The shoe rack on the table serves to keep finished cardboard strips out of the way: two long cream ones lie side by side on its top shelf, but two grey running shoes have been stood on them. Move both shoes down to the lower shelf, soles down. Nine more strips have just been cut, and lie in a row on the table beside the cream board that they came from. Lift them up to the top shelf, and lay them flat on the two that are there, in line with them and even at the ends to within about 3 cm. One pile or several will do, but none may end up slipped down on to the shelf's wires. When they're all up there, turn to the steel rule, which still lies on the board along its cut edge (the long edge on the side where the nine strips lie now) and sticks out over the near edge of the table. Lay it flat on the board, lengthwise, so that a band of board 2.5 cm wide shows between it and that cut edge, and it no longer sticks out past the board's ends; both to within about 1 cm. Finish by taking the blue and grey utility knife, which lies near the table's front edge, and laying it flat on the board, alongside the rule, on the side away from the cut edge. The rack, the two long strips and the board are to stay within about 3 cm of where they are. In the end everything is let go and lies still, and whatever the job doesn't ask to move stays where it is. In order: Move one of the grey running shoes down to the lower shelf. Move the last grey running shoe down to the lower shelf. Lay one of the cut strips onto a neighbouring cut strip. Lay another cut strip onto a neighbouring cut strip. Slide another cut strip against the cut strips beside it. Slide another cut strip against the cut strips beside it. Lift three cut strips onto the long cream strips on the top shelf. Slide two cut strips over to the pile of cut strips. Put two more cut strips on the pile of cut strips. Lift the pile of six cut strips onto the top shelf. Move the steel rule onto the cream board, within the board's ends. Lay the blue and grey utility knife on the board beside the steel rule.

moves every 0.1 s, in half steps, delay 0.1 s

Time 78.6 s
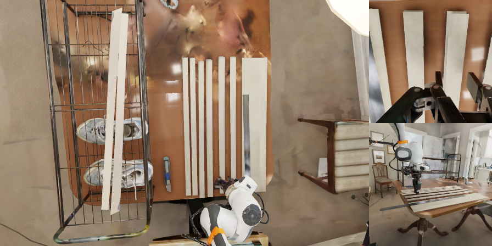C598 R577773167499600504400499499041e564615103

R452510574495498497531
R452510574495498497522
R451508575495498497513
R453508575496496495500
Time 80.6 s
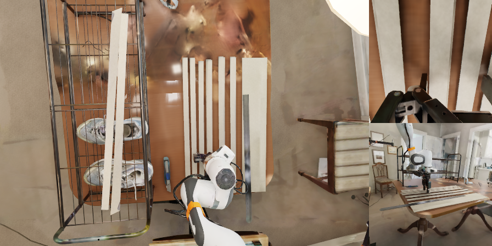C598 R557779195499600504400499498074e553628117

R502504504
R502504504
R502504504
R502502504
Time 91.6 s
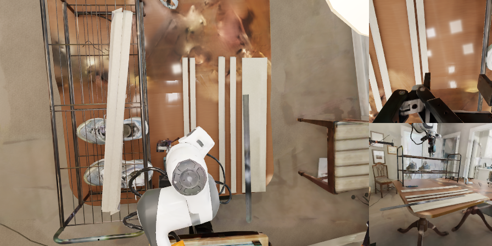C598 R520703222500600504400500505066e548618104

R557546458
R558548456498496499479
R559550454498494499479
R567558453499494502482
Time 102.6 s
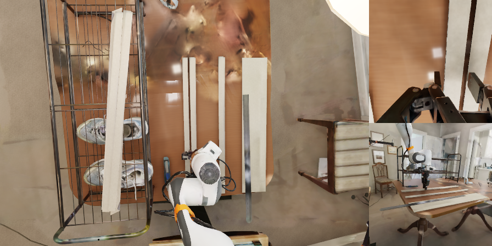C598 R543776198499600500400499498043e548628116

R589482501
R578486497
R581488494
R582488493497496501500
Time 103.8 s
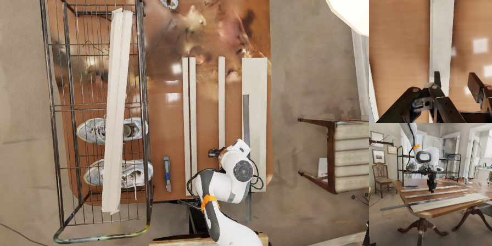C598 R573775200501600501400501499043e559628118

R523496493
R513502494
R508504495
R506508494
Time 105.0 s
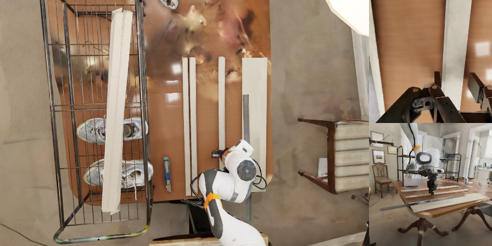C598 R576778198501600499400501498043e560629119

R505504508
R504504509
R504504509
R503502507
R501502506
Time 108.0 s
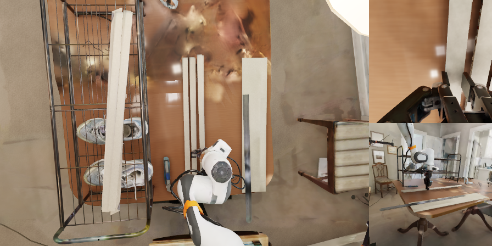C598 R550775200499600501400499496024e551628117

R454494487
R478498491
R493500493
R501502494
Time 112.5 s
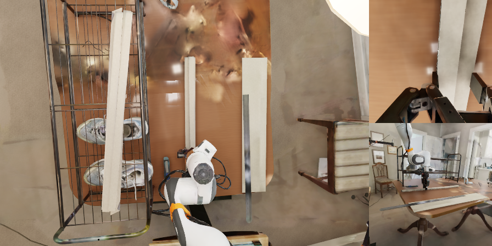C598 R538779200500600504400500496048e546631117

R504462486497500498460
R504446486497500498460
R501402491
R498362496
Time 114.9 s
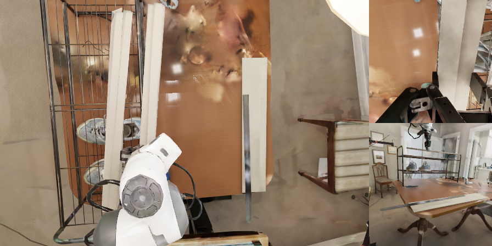C598 R492684220497600505400496505047e540623106

R438492497501502491490
R434494492501502491490
R420494488500502493490
R432492488501500494490
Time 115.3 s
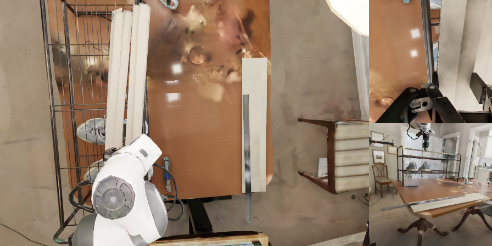C598 R481685220497600504400497506047e535627109

R435494490501500494490
R443494490501502494490
R447494490501502494490
R451494491501502494490
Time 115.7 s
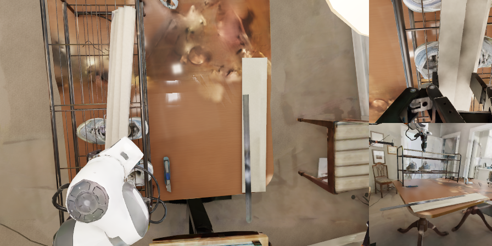C598 R471686218498600504400497505047e531632112

R458494492501502494490
R467492493501502494490
R476496497501500494490
R486500500
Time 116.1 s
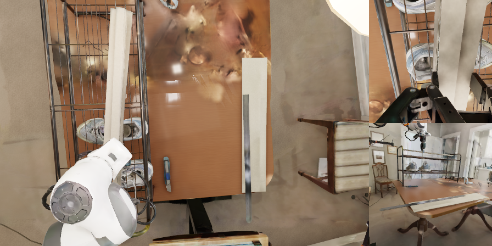C598 R465686218498600504400498506047e528637114

R490504501
R494506501
R497506501
hold
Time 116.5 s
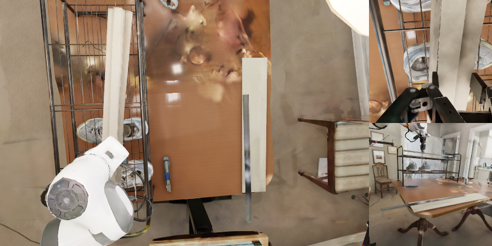C598 R464689218499600504400499505047e527639115

R498494499
R498490499
R498488499
R498490499
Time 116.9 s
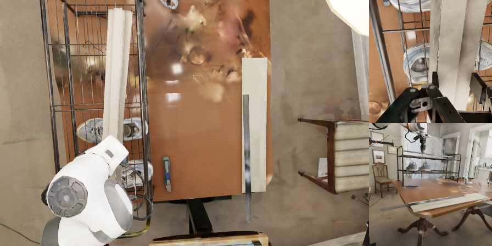C598 R464690219499600504400499505047e527640115

R499494497
hold
hold
hold
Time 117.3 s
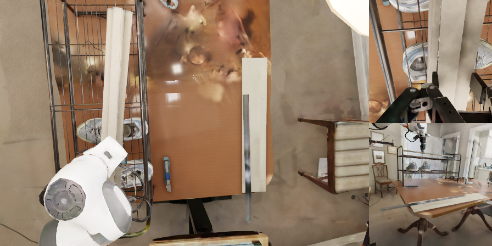C598 R463688218499600504400499506047e526640115

R504500500
R504500500
hold
hold
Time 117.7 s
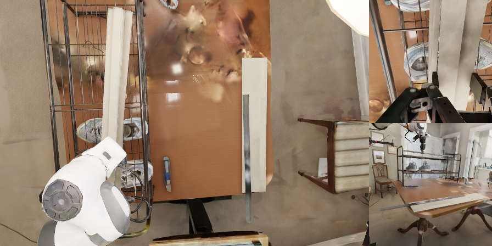C598 R464689218501600505400500506047e526641115

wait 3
R503514502500504500490
R507530504500506500490
R505540508500506500490
R503544511
R500538512
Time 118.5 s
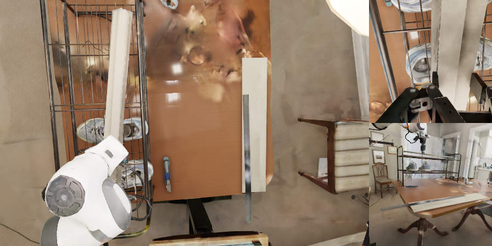C598 R465692219502600504400501508047e526641115

R498530511
R498522511
R497516508
R499512506
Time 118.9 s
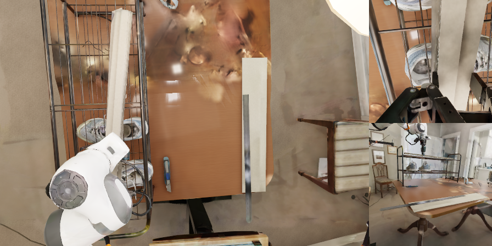C598 R465696220502600504400502508047e526641116

R500512504
R498510503501500503518
R498510503501500503518
R498510503501500503518
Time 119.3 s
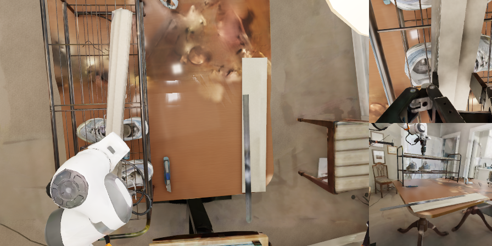C598 R465696220502600504400501508050e526641116

R498510503501500503513
R500486493
R499458483
R518436476
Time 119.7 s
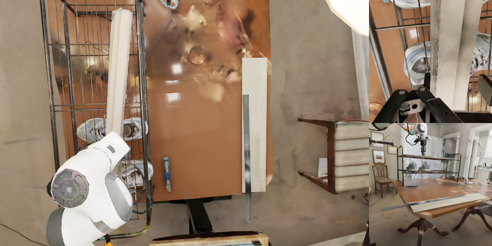C598 R465696221501600505400501508066e526641115

R537422471
R567442476
R589470482
R602494488494498499500
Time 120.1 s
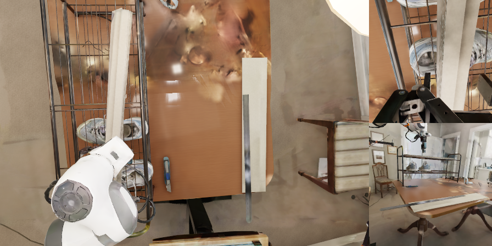C598 R469687220500600507400500510066e528636113

R582506490
R582510493
R584508494497494501500
R592506496499494502500
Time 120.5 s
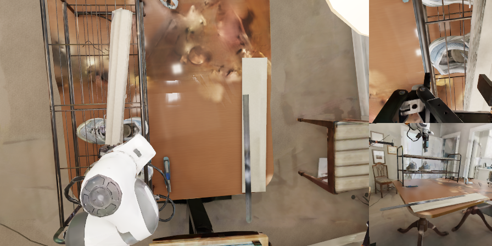C598 R482687221501600506401501511066e534629110

R573502493499494502500
R576506488498494503500
R578510485499494502500
R589514485499494502500
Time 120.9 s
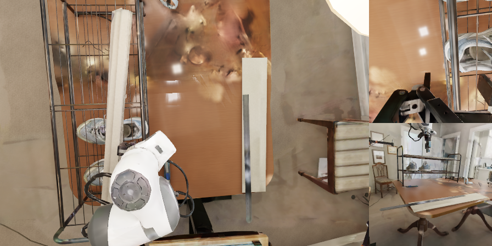C598 R494688223501600506401501511066e538624108

R566510485499494502500
R565516475498494503500
R567524469498492503500
R575532462499492502500
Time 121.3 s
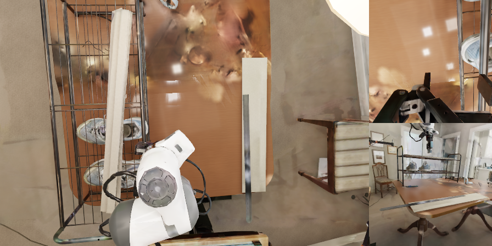C598 R506692222501600505401501510066e543620104

R581538454499492502500
R581542447499492502500
R577542442498492503500
R556530448498492503500
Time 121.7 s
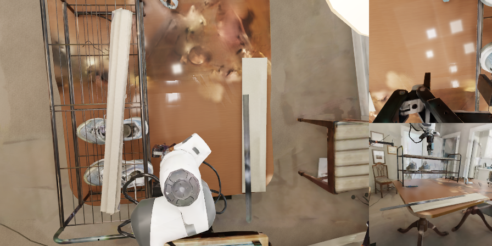C598 R517698218502600504400501509066e547616100

R555530450499492502500
R558532449501492503500
R566538447501492503500
R555530457501492503500
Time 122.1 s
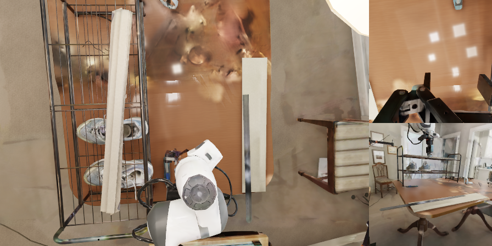C598 R526704213501600503400501508066e551612096

R559530454501492503500
R559532454501492503500
R567536450499492502500
R554528458499492502500
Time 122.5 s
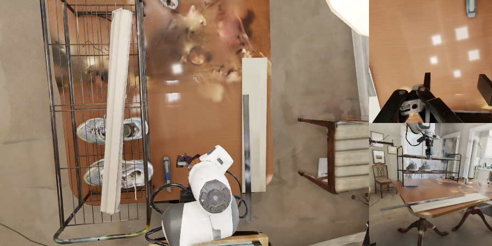C598 R535710207501600503400501506066e555610092

R556528460502492501500
R559530459502492501500
R566536454502492501500
R553526460501492503500
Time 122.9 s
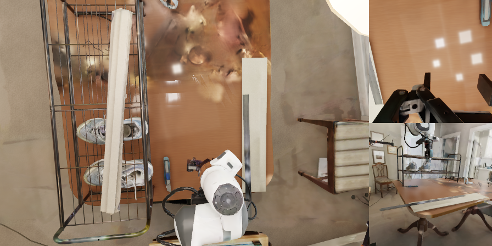C598 R544716202501600502400501505066e558608089

R556526460501492503485
R559528459501492503485
R567534457502492501488
R554526466502494501500
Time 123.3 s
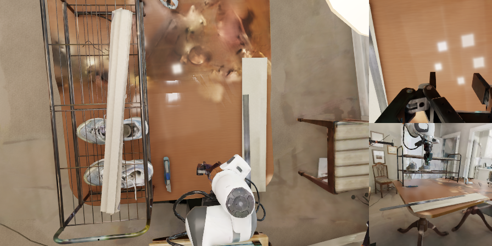C598 R553722197501600501400501503052e561607087

R556528464502494501500
R557528462502494501500
R566534459502492501500
R554524466502492501500
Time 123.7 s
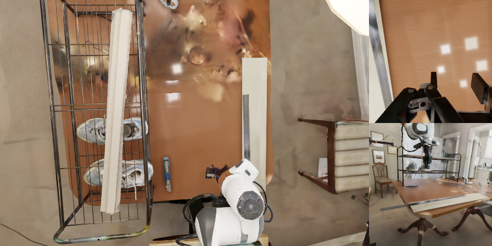C598 R562729191501600501400501502051e563606086

R557526465501492503500
R560528464501492503500
R567534461503494502500
R553526467503494502500
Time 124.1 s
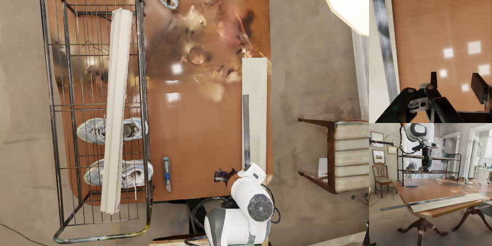C598 R571735186501600500400501500051e565606085

R553528465502494504500
R554528463501494503500
R560534460502494504500
R548526469502496504500
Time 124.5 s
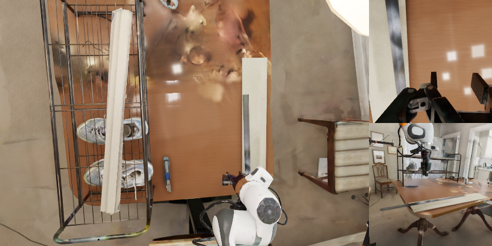C598 R580741181502600500400502498051e567606085

R547530466502496504500
R548534464502496504500
R554540458502496504500
R543532468
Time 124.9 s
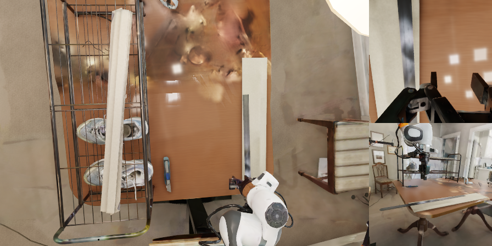C598 R589747173501600500400501497051e569606085

R544534464
R543538461501496503500
R550546451
R539536463
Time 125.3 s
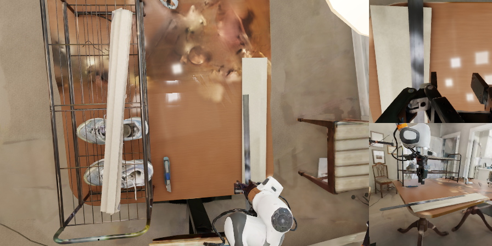C598 R595751168501600499400501496051e570606086

R540538459
R539540456
R544546445
R535534458
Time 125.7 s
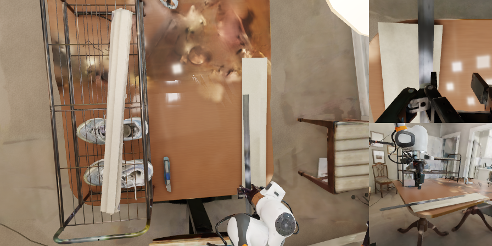C598 R600758160500600499400500496051e571607088

R534536453502496501500
R532538449
R534544439
R528536451
